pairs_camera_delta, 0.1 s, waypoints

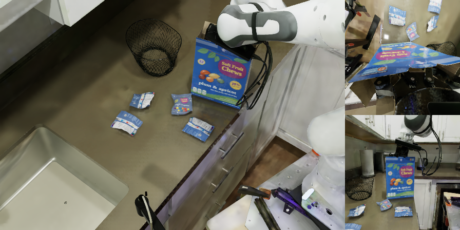R 144 -177 1411, -23 49 84, -88 -47 3, 63. Camera 1202, 0 -58 -81

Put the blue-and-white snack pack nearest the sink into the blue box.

position x=-10 y=+20 z=+22 rotation rx=-1.2 ry=-1.7 rz=-0.5 grip=+13
